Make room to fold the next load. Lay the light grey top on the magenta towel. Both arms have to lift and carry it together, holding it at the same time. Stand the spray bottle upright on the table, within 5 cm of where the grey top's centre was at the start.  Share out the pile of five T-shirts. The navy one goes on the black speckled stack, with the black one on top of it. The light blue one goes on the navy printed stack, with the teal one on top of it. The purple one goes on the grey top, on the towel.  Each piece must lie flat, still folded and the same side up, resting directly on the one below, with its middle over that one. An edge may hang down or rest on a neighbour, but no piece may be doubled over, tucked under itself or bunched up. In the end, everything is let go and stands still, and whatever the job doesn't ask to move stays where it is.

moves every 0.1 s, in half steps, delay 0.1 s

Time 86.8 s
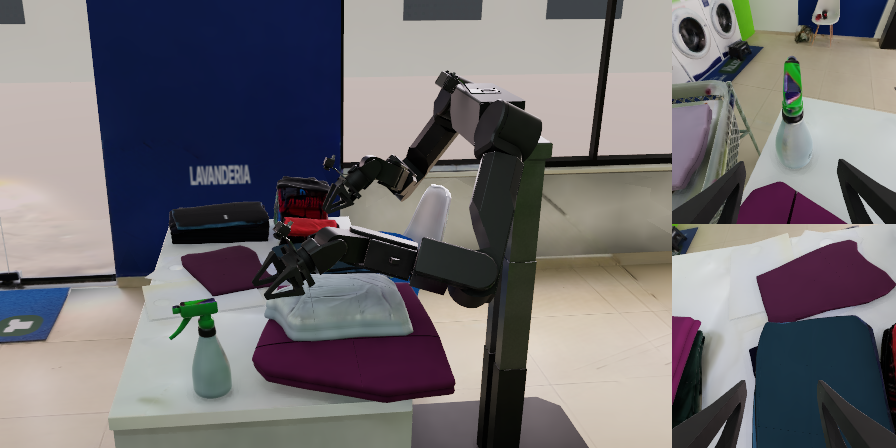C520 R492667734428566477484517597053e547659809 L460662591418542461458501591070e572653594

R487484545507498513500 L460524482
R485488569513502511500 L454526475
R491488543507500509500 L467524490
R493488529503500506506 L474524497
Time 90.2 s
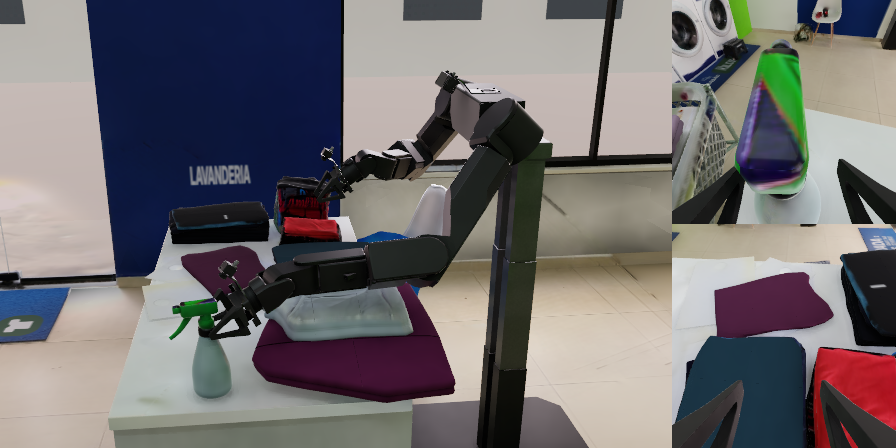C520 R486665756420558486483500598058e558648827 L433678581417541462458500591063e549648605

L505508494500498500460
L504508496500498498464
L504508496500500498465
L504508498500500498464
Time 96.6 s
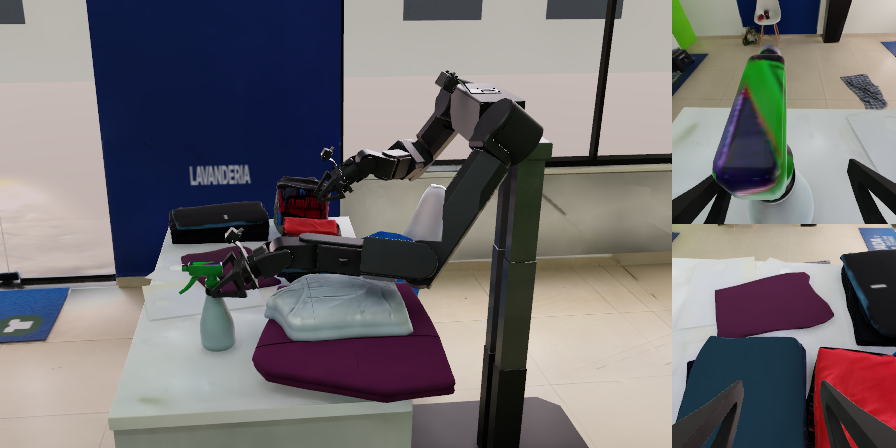C520 R486665756420558486483500598058e558648827 L429678631410541486485500599086e546657619

L502504500
L502504500
hold
hold
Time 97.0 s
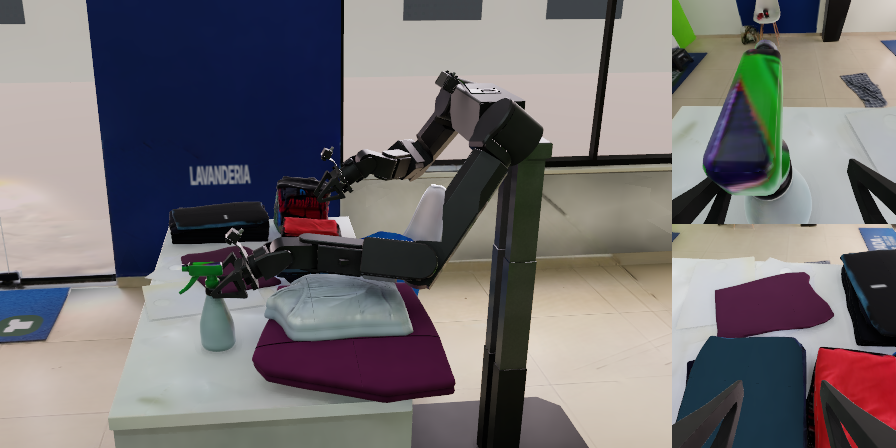C520 R486665756420558486483500598058e558648827 L429678632410541486485500599086e547658619

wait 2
L526488501
L554474504
L567460509499504506500
L564452505500502504500
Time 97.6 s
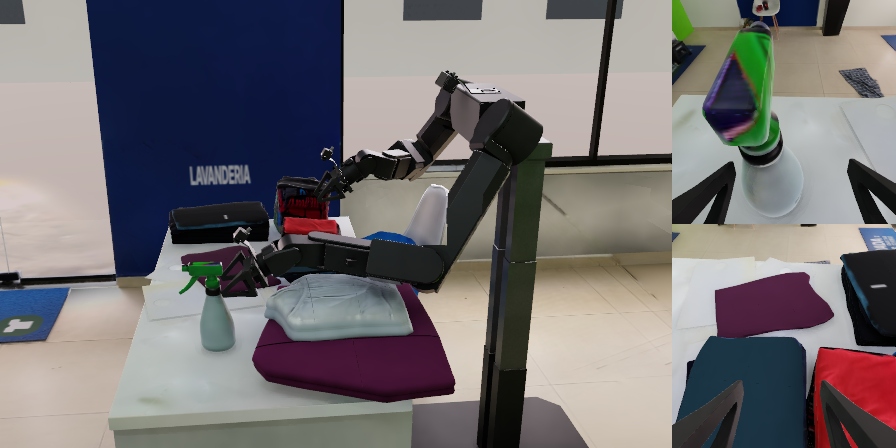C520 R486665756420558486483500598058e558648827 L436679634411544487485499599086e551660618

L559450516502500500500
L530458519
L509474533511504495491
L502494542520500482491
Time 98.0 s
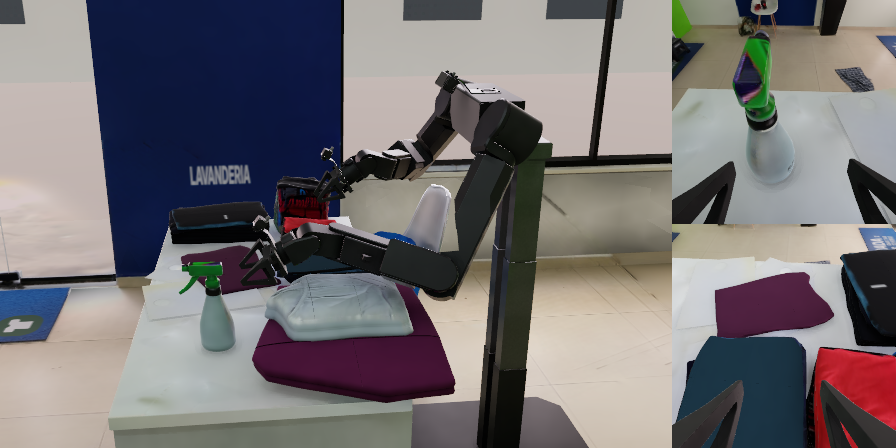C520 R486665756420558486483500598058e558648827 L446674638413547488485497599084e557663616

L491492563526500481487
L479482584528502483492
L479480548515500494500
L484494539515500490492
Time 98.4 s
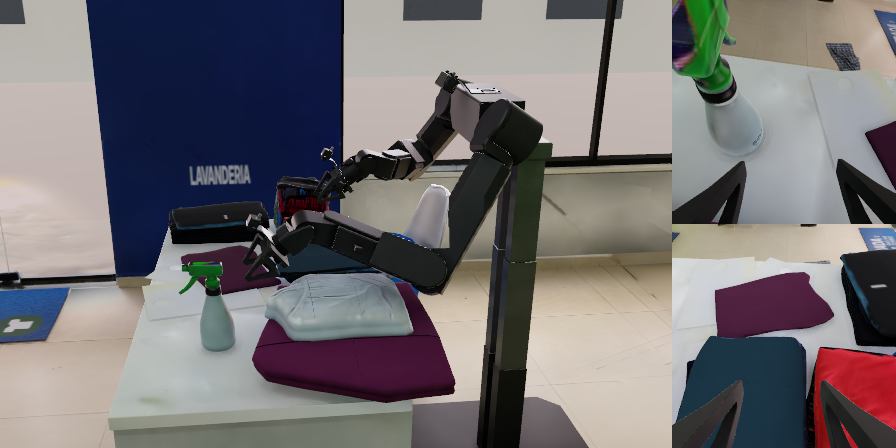C520 R486665756420558486483500598058e558648827 L446675650421561497483483597069e551663622

L489510549520498478492
L481508564525498476488
L477500580528500479492e455492564
L484500537515498488500e476496540
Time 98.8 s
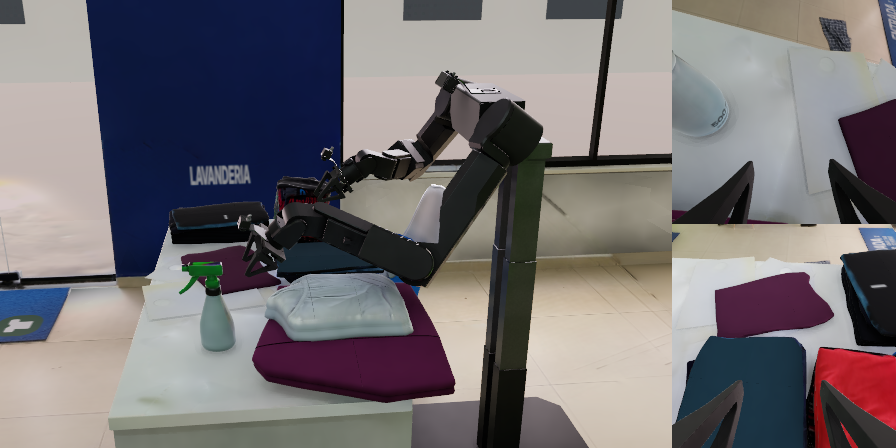C520 R486665756420558486483500598058e558648827 L445678662432573507480472594055e545662629

L485508529513496487493
L486516539518498484493
L483510543518498486500
L486512555516498486495
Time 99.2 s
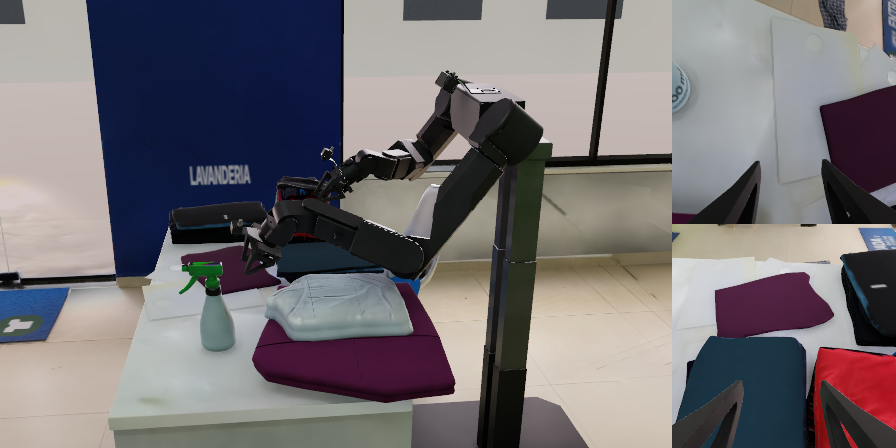C520 R486665756420558486483500598058e558648827 L443682671441579516476464590046e540661637

L486520555518498484495
L486524553518498484500
L488526555518498484494
L488530555520498482494
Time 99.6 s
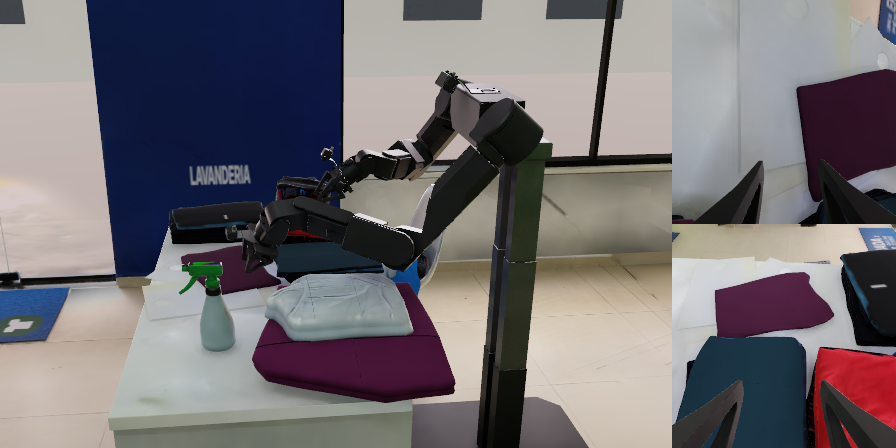C520 R486665756420558486483500598058e558648827 L443688684451583526471456585040e536660646

L488530553518498482500
L487534549516498482500
L485536547518498484500
L488534537514496485500
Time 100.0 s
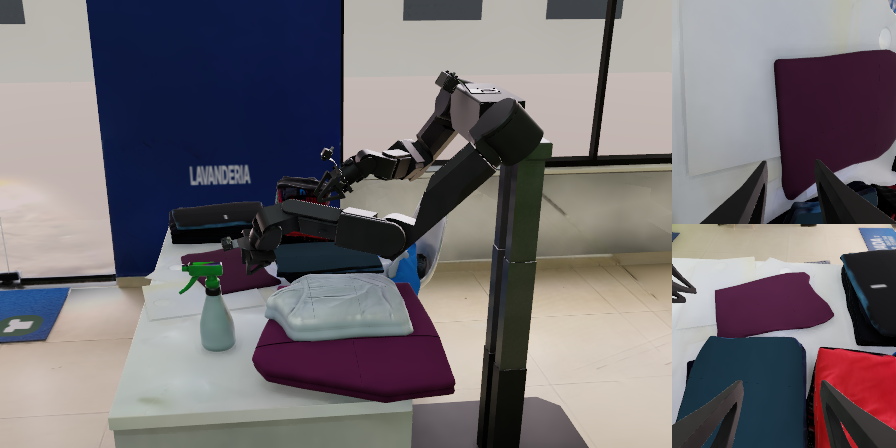C520 R486665756420558486483500598058e558648827 L441695696461584537465450579036e532656654

L492520515507496489500e477474504
L489518509505498494500e478474496
L483518494498500500500
L488522497
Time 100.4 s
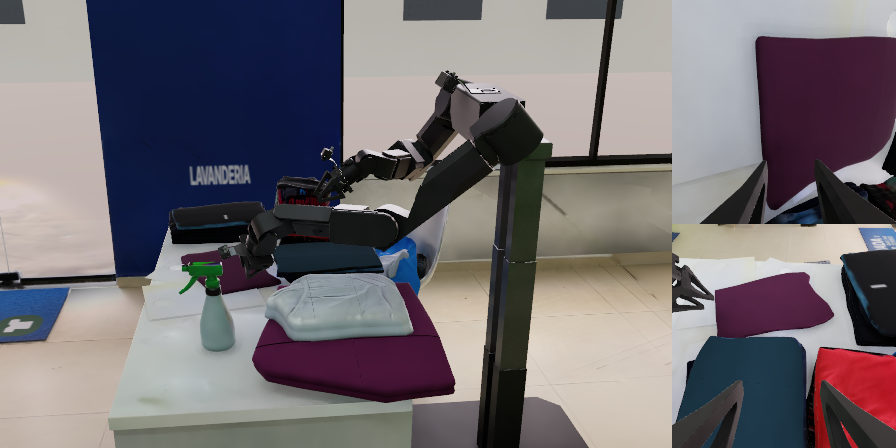C520 R486665756420558486483500598058e558648827 L440700702466584542462447576036e528652658

L490520497502498496500
L491510505
L489502507
L489502507504498498500
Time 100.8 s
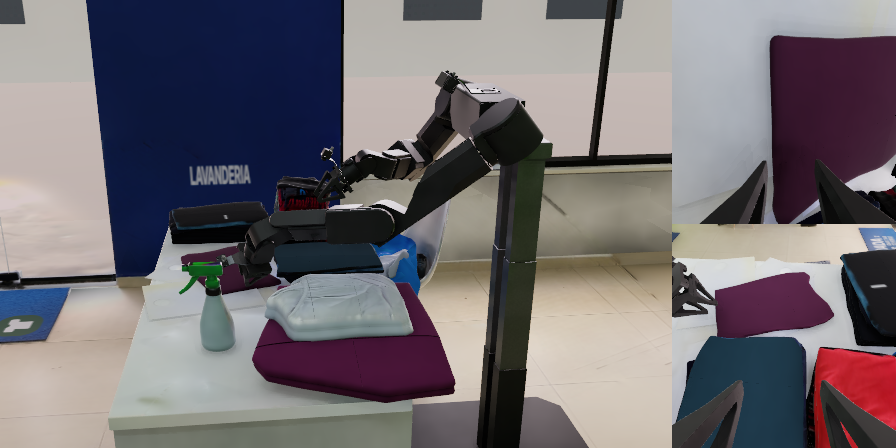C520 R486665756420558486483500598058e558648827 L439706701467585542460448575036e526649659

L489504505e480472502
L488504503
L489502491
L493500491
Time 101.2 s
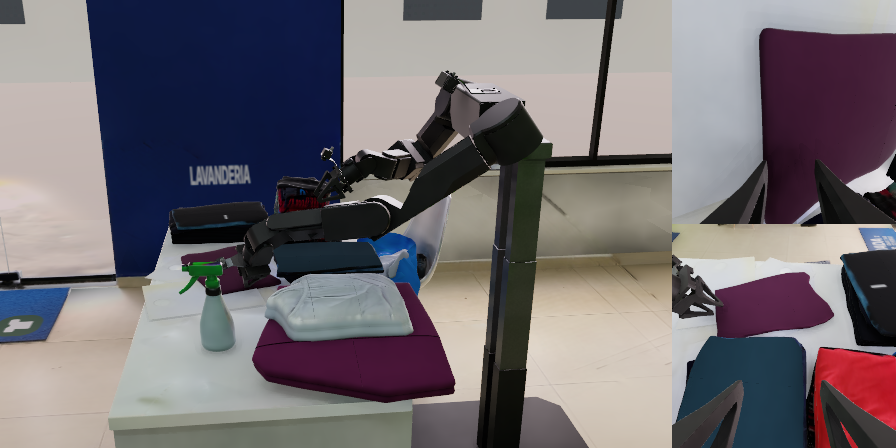C520 R486665756420558486483500598058e558648827 L438707703468584544459446574036e524646659

L494494497
L492490499
L492488499
L492490499
L492490499
L494492499
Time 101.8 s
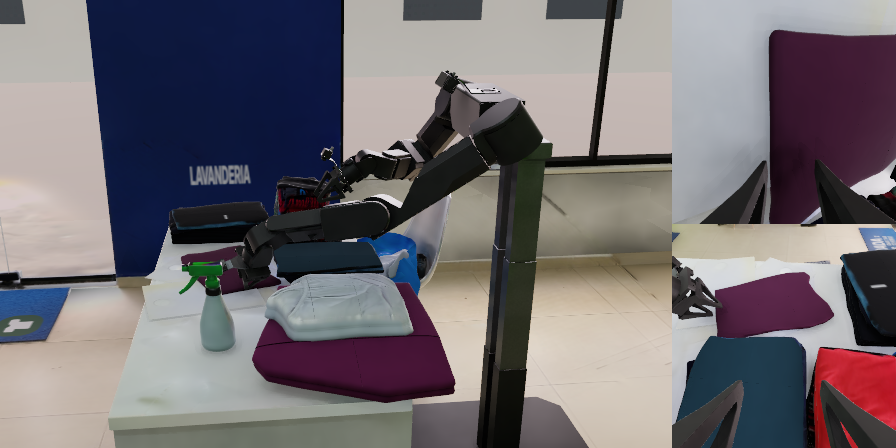C520 R486665756420558486483500598058e558648827 L438708703468584543459447574036e523646659

L496494500
hold
hold
L502504504
L503508508
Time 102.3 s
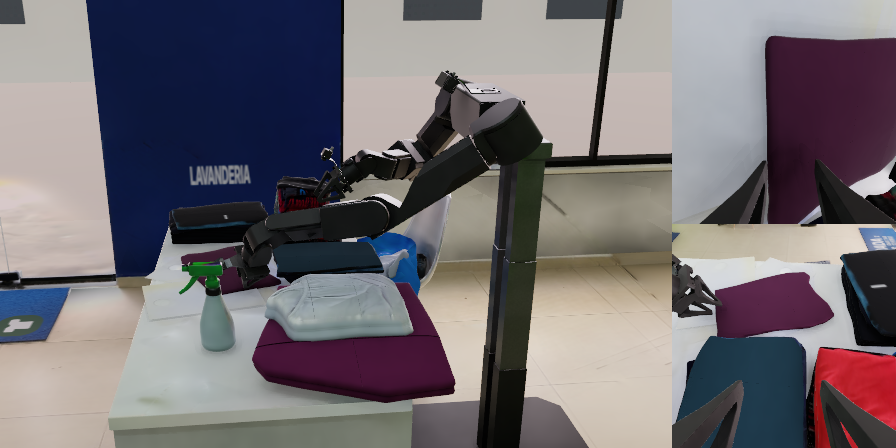C520 R486665756420558486483500598058e558648827 L438707702468584543459447574036e523645660

L507512511502498498500
L509516511
L511520507
L512520503
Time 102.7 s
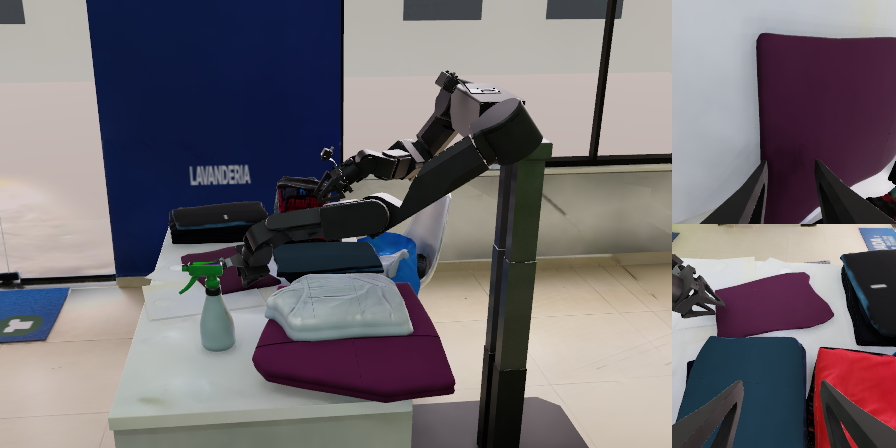C520 R486665756420558486483500598058e558648827 L438708704467584543460446574036e523645660

L514520503
L514522503
L514522503
L518526504
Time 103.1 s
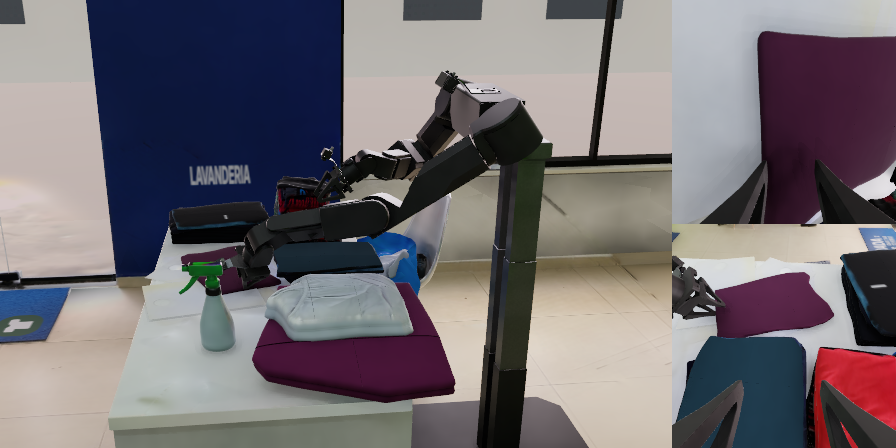C520 R486665756420558486483500598058e558648827 L437709704466584543460446574036e523645661

L520530502
L518528504e503502494
L518526502e501502494
L518532486492500495500
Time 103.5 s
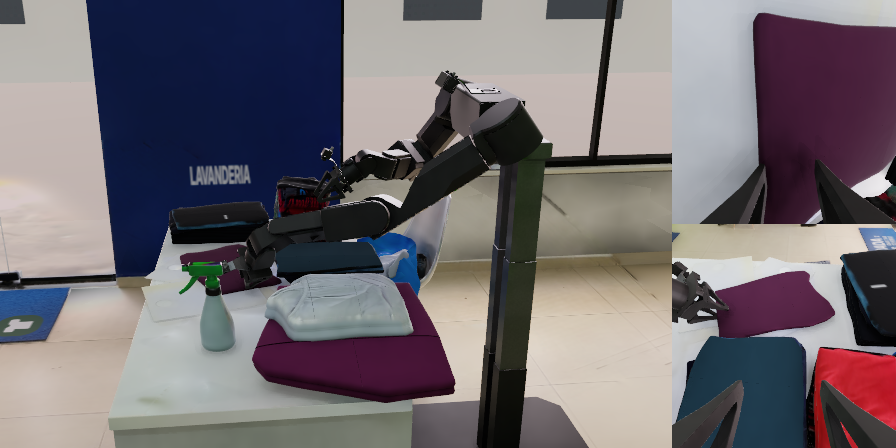C520 R486665756420558486483500598058e558648827 L439710707466582545460443572036e523646661

L500500500500500500500
hold
L501504494
L503508494
L505508492498498498464
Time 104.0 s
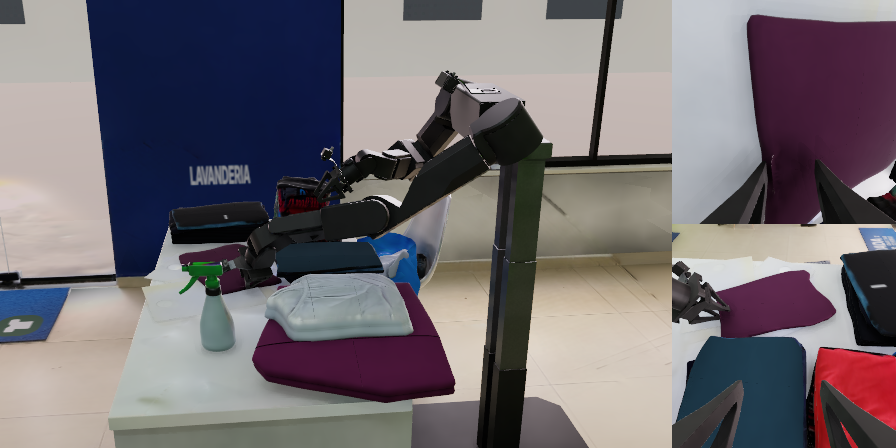C520 R486665756420558486483500598058e558648827 L439710708466583545461444573036e523646661

L505510490498498498464
L503508492500500500480
L505508494498500498486
L506512497498500498487
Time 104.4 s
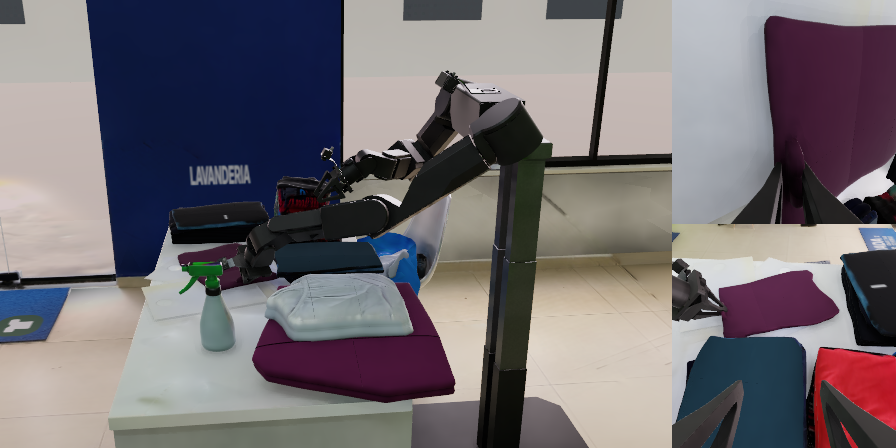C520 R486665756420558486483500598058e558648827 L438709708465582545461444573013e523645661

L506510497500500498487
L507510495500498496487
L496472504
L485434508
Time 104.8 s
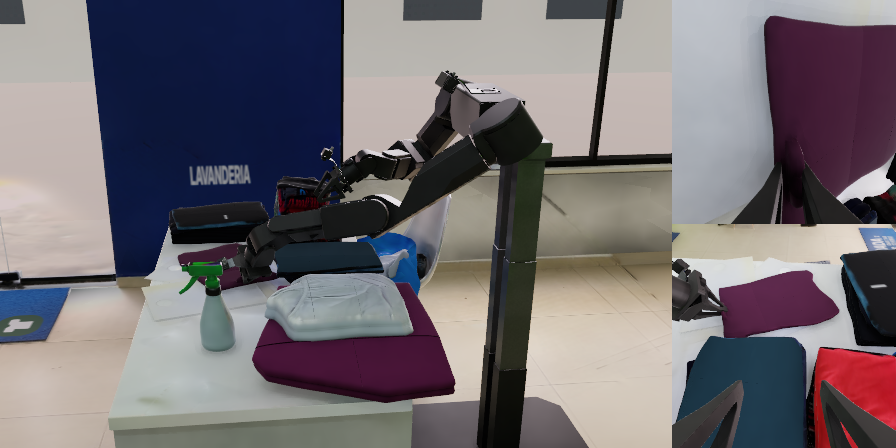C520 R486665756420558486483500598058e558648827 L438709708466583545460444573013e523645661

L463412526513502511490
L446404539526504525490
L450408537532500525490
L458416532532498525490
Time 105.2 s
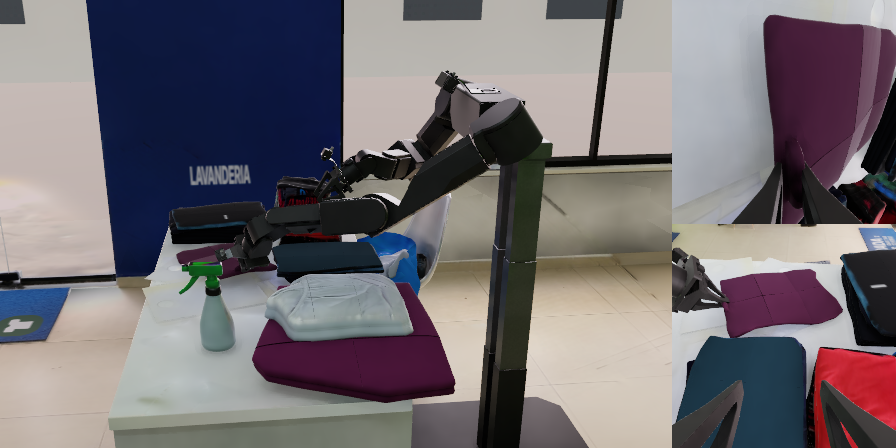C520 R486665756420558486483500598058e558648827 L436700712464577552462437567013e522644661

L474444519520500516490
L486470501507498507490
L490482495
L490480497504500504490
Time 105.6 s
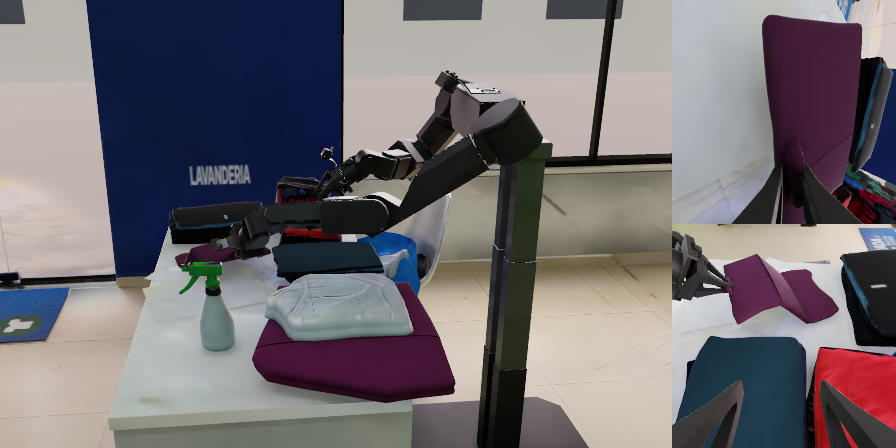C520 R486665756420558486483500598058e558648827 L432693716459569560467428560013e523645661

L490480497503500506490
L488480495501498506490
L490484497
L494488499
